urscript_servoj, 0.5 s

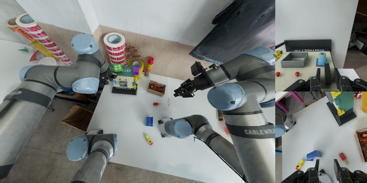R joints -87 -49 -121 -101 123 -48, 203 -281 327, -3 55 -84, 76 -53 -37, 33. L joints -98 -74 -117 -69 89 185, 392 115 252, 17 -4 -99, 23 97 0, 31. Camera 69 6 762, 37 -13 -92, -15 -99 7
servoj([-1.5262, -0.8489, -2.1169, -1.7543, 2.1521, -0.8404]) # right
rq_move(160) # right
servoj([-1.7030, -1.2940, -2.0379, -1.2073, 1.5488, 3.2352]) # left
rq_move(164) # left

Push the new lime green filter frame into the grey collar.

rq_move(158) # right
servoj([-1.7047, -1.2729, -2.0033, -1.2554, 1.5495, 3.2296]) # left
rq_move(162) # left
